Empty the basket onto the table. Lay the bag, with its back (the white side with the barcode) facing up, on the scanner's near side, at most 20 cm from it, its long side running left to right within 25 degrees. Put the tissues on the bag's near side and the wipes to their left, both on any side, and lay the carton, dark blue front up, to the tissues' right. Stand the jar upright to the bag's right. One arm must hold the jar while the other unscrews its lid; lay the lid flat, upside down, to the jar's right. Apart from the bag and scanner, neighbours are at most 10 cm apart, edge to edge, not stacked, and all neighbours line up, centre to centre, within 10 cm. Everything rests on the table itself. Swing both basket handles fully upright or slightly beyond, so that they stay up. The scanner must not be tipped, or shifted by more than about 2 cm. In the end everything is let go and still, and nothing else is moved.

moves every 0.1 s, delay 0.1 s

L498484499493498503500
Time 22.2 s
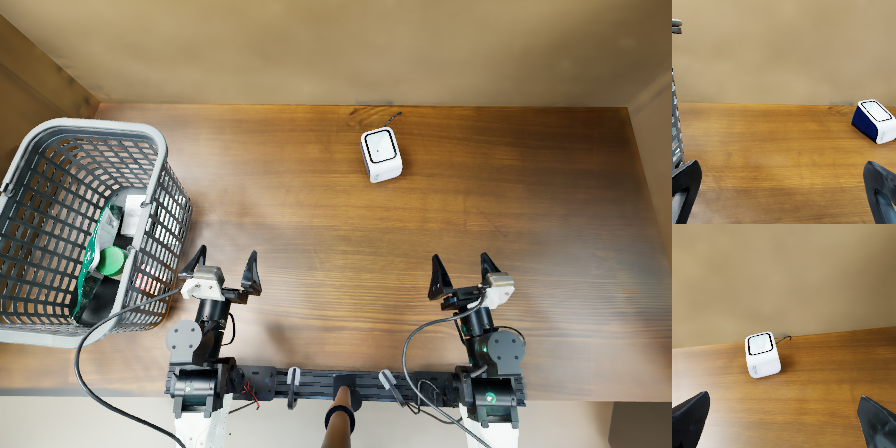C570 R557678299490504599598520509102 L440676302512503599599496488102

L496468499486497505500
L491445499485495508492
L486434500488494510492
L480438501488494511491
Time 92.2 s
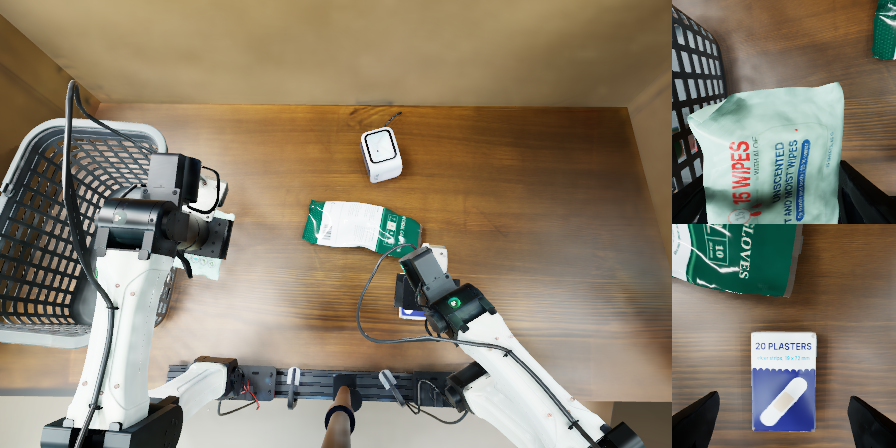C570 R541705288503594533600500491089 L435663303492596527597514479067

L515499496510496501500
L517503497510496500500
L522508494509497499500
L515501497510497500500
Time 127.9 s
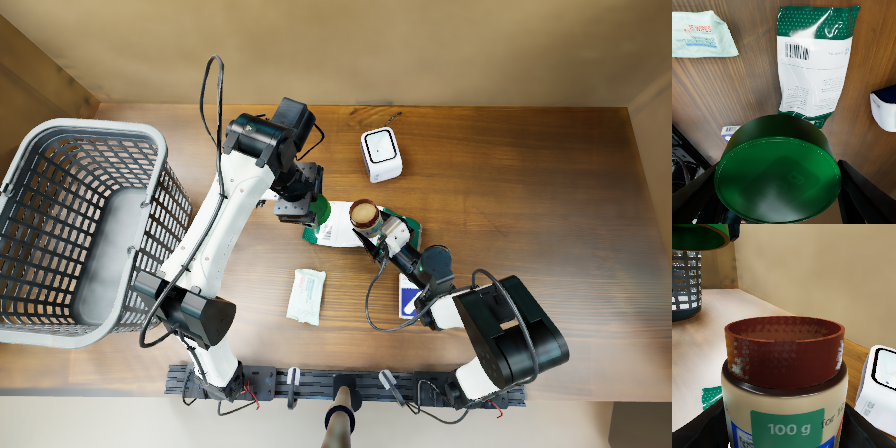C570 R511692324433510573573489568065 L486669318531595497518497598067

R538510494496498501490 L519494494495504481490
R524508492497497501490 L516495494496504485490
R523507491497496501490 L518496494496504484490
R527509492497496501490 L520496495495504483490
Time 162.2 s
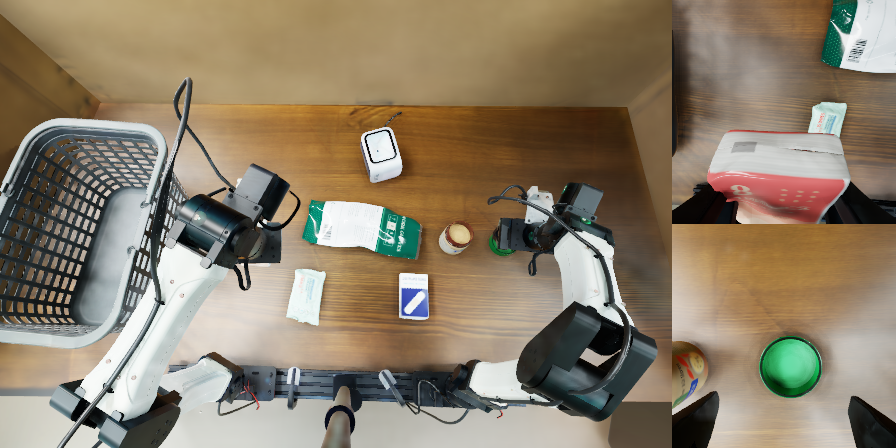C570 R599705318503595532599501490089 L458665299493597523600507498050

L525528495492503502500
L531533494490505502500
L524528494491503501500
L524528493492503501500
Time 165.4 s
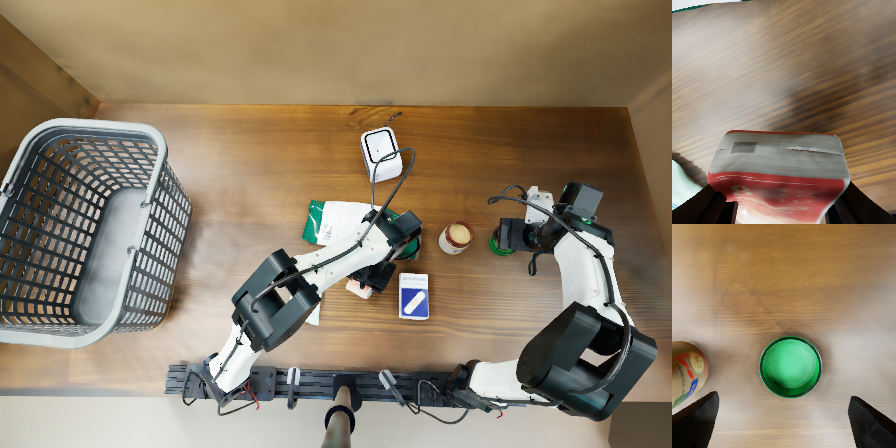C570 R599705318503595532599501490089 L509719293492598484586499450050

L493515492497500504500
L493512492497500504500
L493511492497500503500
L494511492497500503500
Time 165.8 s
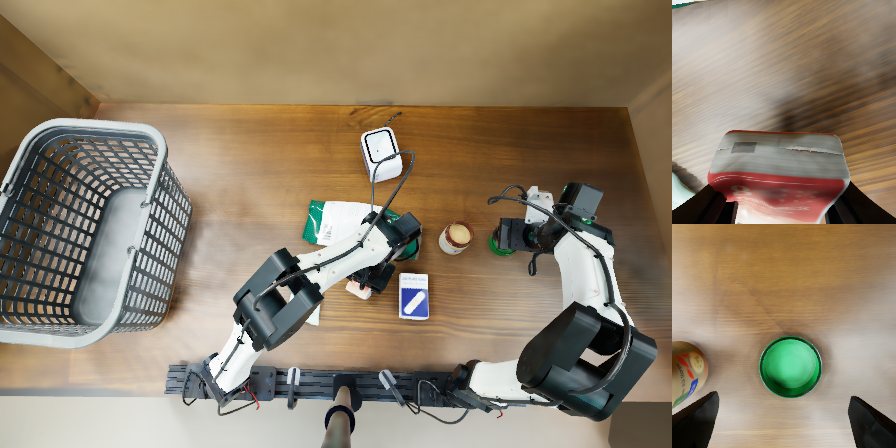C570 R599705318503595532599501490089 L509720293492598484586499450050

L494510492497500503500
L495508494497500503500
L497505496
L499503498
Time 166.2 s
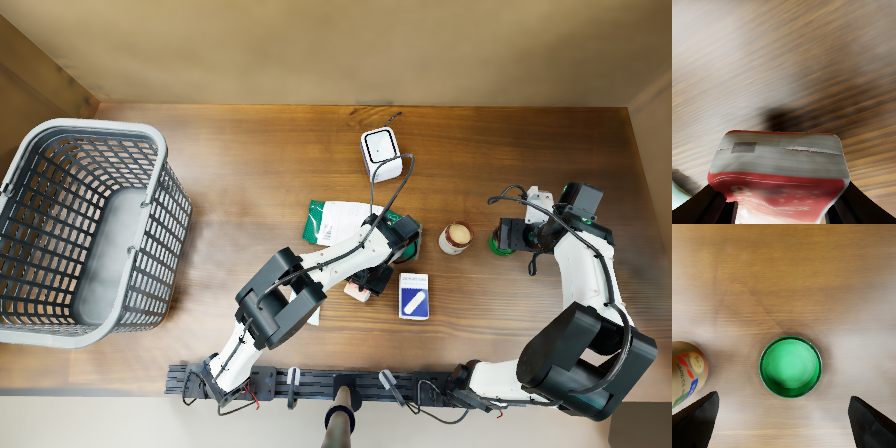C570 R599705318503595532599501490089 L508722291489598482586500450050

hold
hold
hold
L500500499500500500532
L500500499500500500532
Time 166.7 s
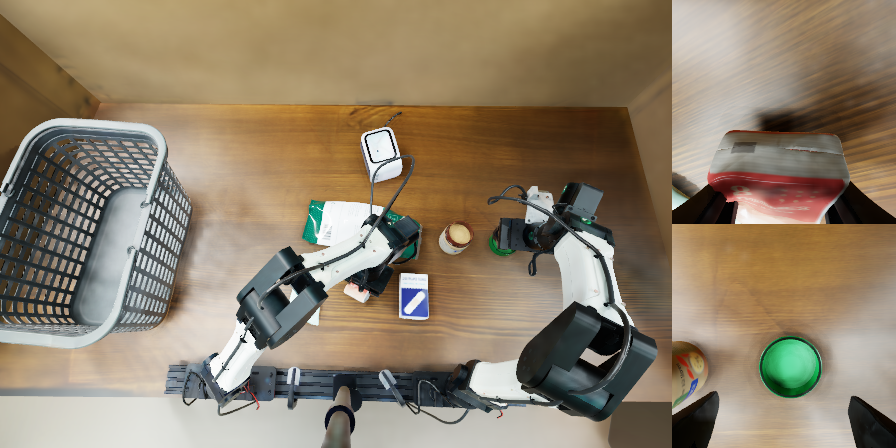C570 R599705318503595532599501490089 L508723291489598482586500450057

L500500500500500500518
hold
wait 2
L501484501
L502468502
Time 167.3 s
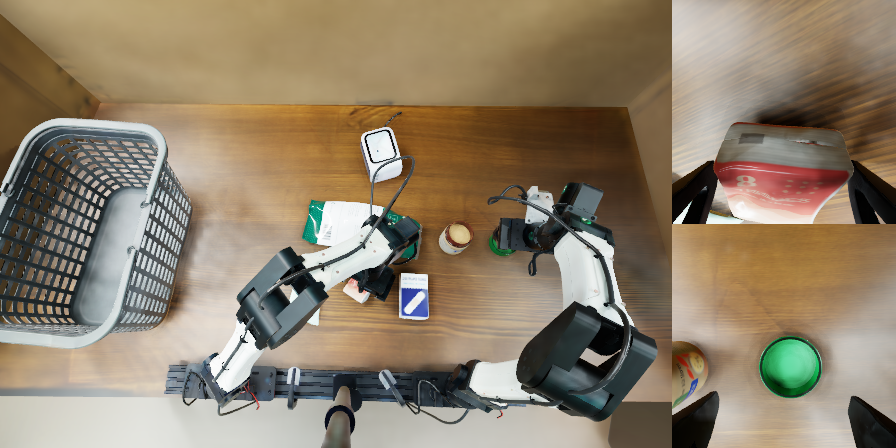C570 R599705318503595532599501490089 L507723291488597481586500449081

L503453506502499499500
L507443511505499496500
L493437519511494496495
L479431527517490496495
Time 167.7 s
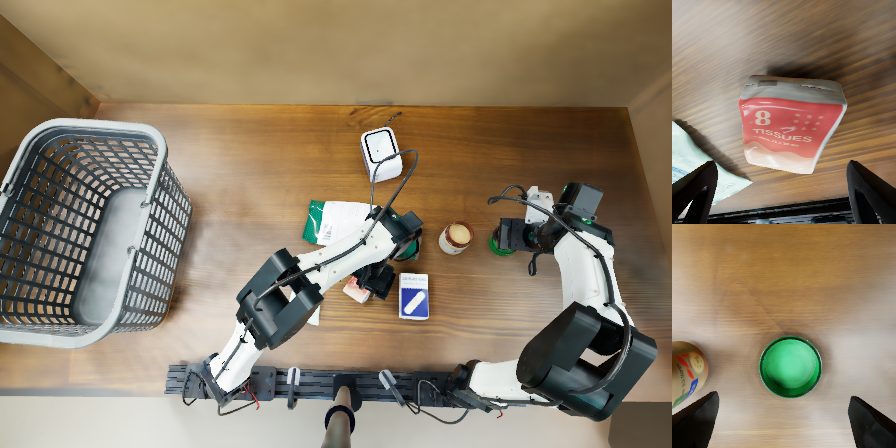C570 R599705318503595532599501490089 L506713290484596478586503449080

L465432533520488497492
L453436539521486499495
L446443539519486502493
L442448536518487503495
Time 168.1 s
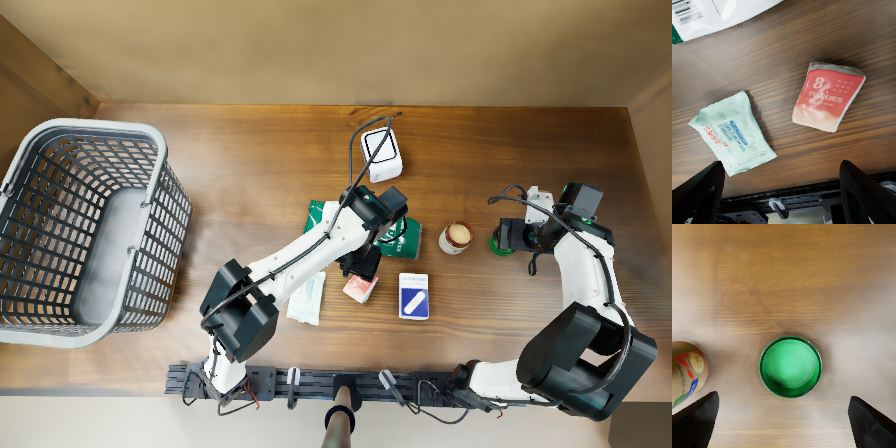C570 R599705318503595532599501490089 L496695297489599489591506460071

L449455533517489503493
L455458529516491502500
L459460526515493502500
L468467520512496502500
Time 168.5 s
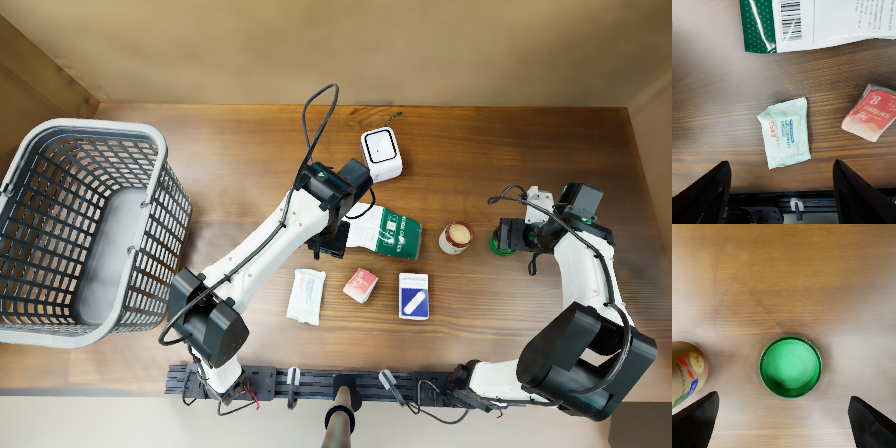C570 R599705318503595532599501490089 L482686306488599499596512473064

L468466520512496502500
L465465520512496502500
L459461523514495502500
L466465518513496502500
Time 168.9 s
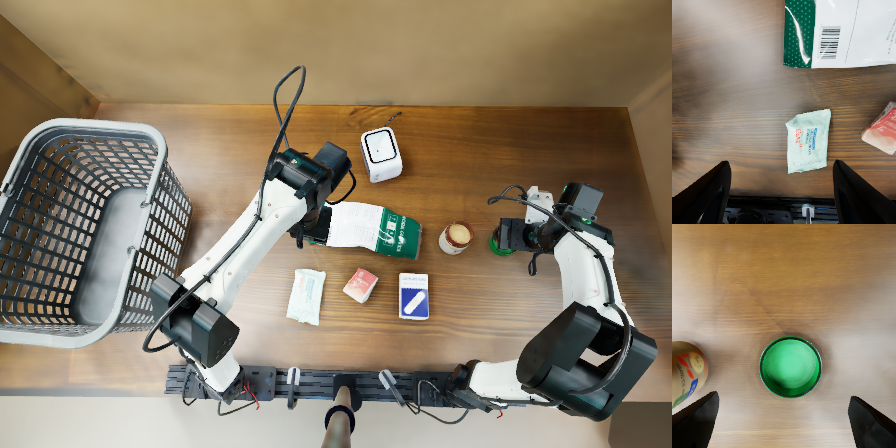C570 R599705318503595532599501490089 L473681312486599504597514480064

L466465517512496502495
L464465517512496503495
L458462520513495503494
L465466515512496503500
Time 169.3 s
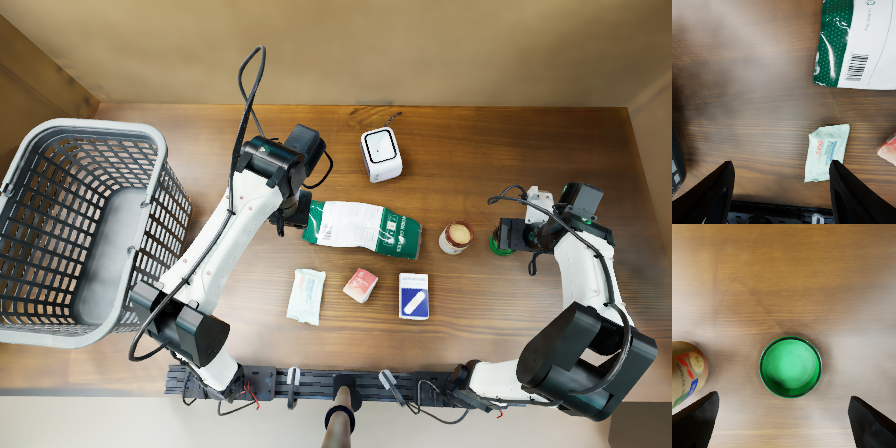C570 R599705318503595532599501490089 L464675318485598510598516487058

L465465514512496503494
L463464515512496503500
L457462517513494503500
L464467513511496503500
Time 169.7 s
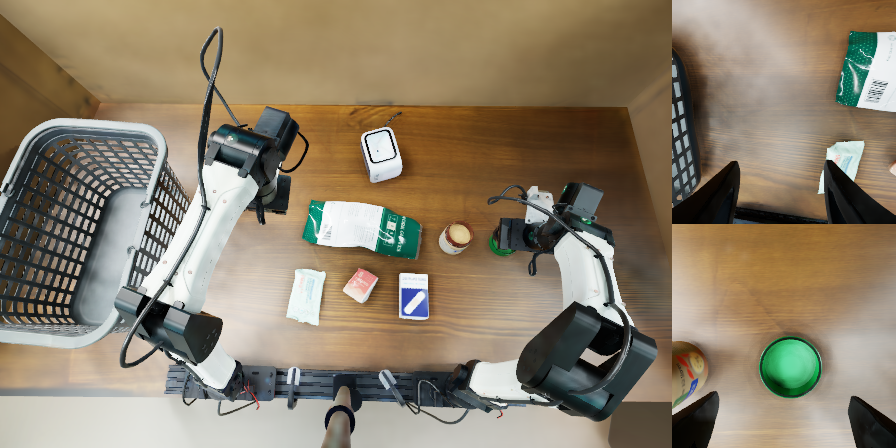C570 R599705318503595532599501490089 L455669324484597517598517494052

L464468512510496504500
L462467513511496504500
L456466516512494505500
L464473511509495505500
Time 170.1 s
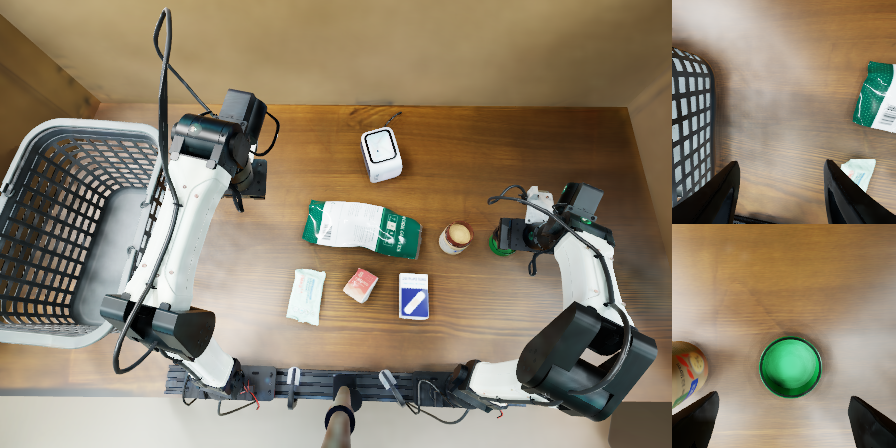C570 R599705318503595532599501490089 L445663329482596523598518501052

L465474512508495505495
L463476515508495505495
L456475518508493505494
L464480513506495505500
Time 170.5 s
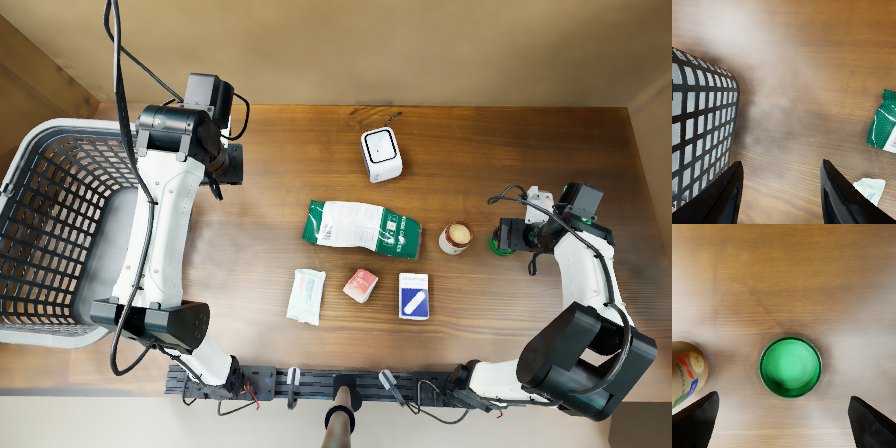C570 R599705318503595532599501490089 L435657334480593530598518509047

L464482512506494505493
L462482514507494505494
L457480516508492505500
L464483512507493505500
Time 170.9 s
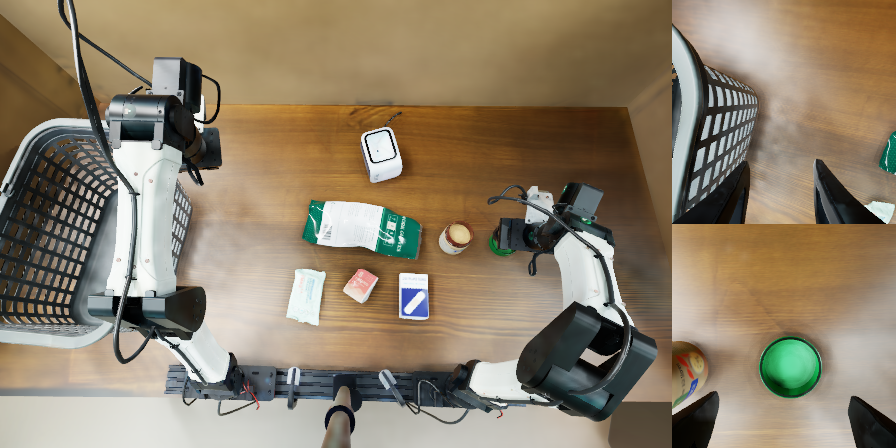C570 R599705318503595532599501490089 L425653340477591534597519517039

L469487511506494504495
L472490511506494504495
L472491512506494504500
L475492509505494504500
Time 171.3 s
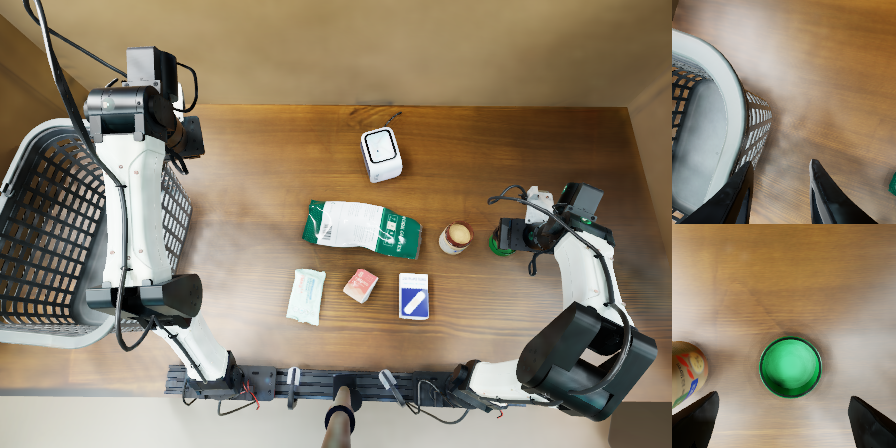C570 R599705318503595532599501490089 L418652344474589536595519523034

L478490507505495504500
L480490506505495504500
L481489505505496504500
L481490505504496504500
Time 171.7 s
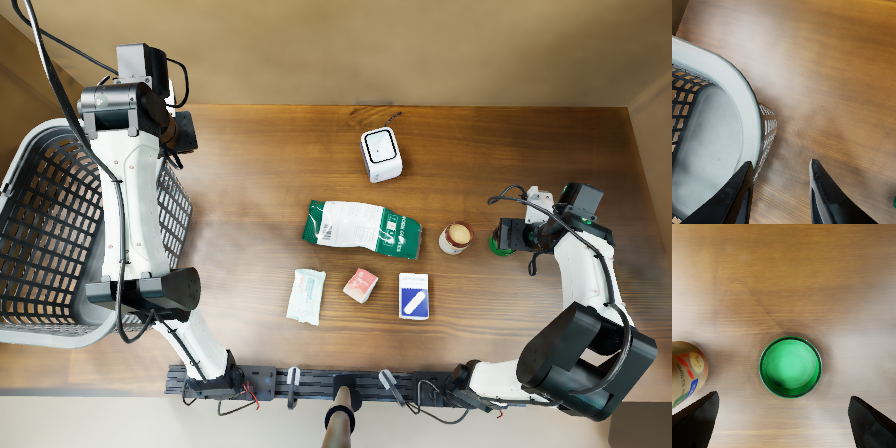C570 R599705318503595532599501490089 L414652347472588537594518527034

L482490505504495504500
L482491504504495504500
L484491502504496504500
L486490501504496504500
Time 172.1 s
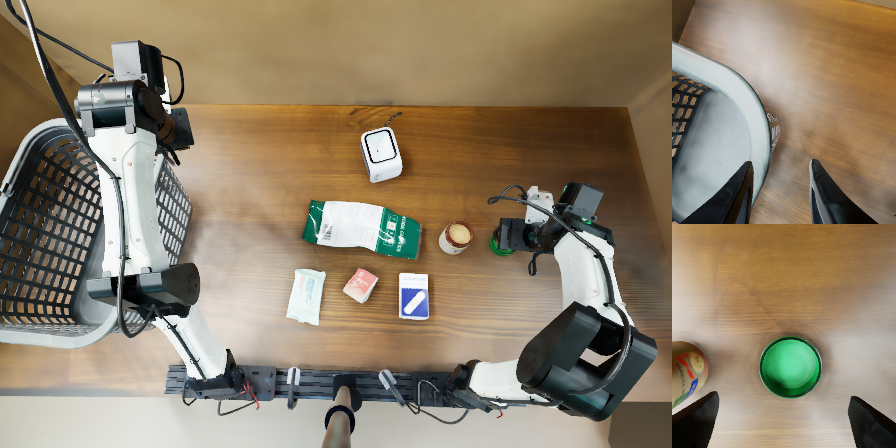C570 R599705318503595532599501490089 L412653349471588538594518529034

L488491499502497503500
L489492497502497503500
L489492497502497503500
L490492497502497503500
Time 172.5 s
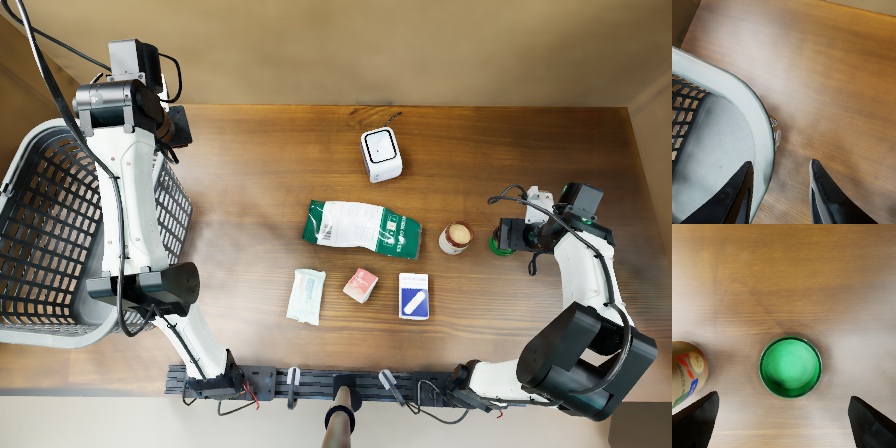C570 R599705318503595532599501490089 L411652350470587539594518530034

L492492497501498503500
L495493498
L497493499
L498497498
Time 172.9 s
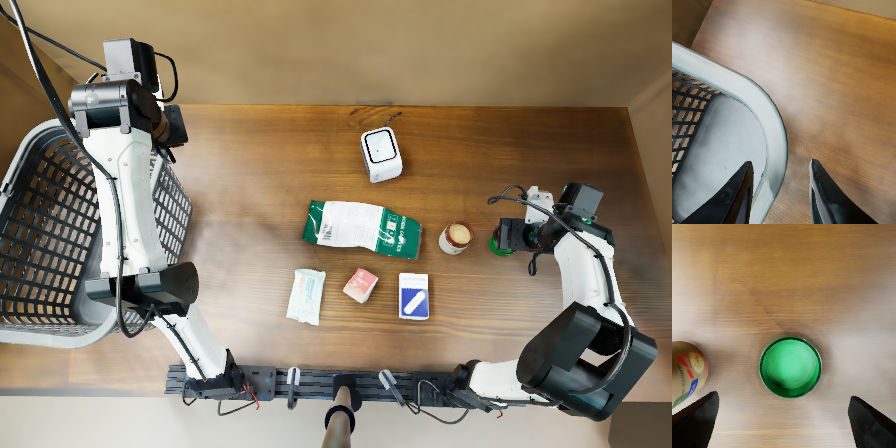C570 R599705318503595532599501490089 L409651350467586540592520532034

L500498499
hold
hold
hold
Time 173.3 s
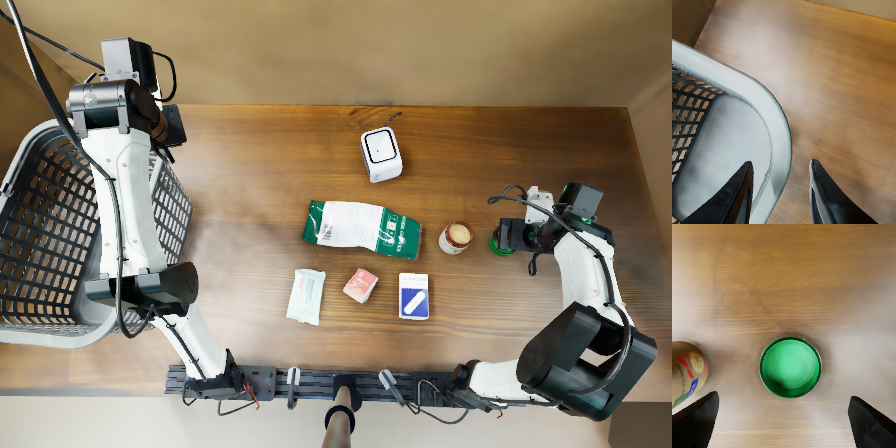C570 R599705318503595532599501490089 L408650349467586540592521533034

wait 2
L500502496
L500505493
L499509494499501499500
L498507495499501499500
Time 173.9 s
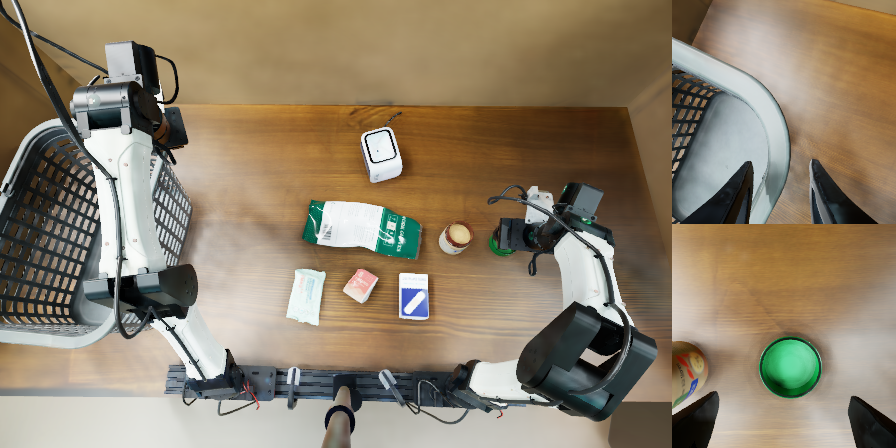C570 R599705318503595532599501490089 L408653349467586538592521532034

L497505498
L498506499
L499505499500501499500
L499503499
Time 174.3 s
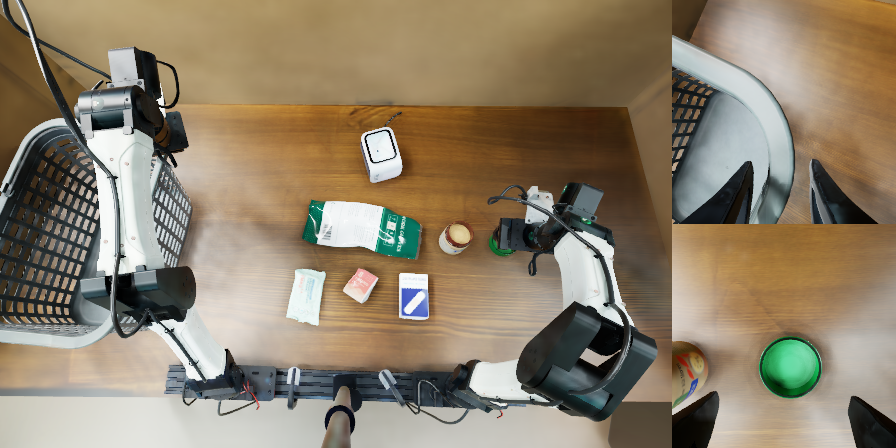C570 R599705318503595532599501490089 L407656349467587537592522532034

L499502501
L499504503
L500506503
L501506502
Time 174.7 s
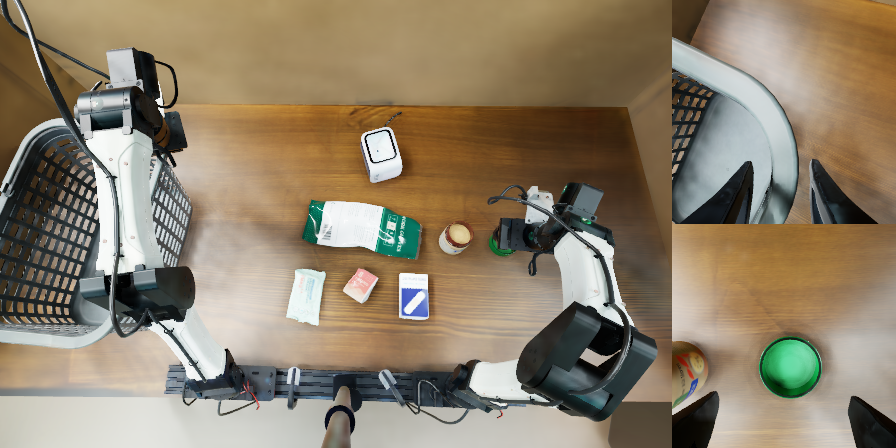C570 R599705318503595532599501490089 L406657350466586537592522532034

L501506501
L501505500
L501505500
L502505500
L502505501
L502503500
